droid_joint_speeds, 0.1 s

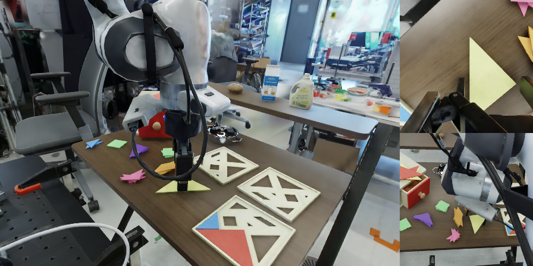R joints 11 34 -12 -128 19 160 19, 522 -26 17, -2 1 -100, 59 81 0, 70. Camera 249 -348 318, 65 64 -41, 71 -70 4

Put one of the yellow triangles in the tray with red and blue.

[0.01, 0.04, 0.00, 0.00, 0.03, 0.07, -0.01, 0.20]
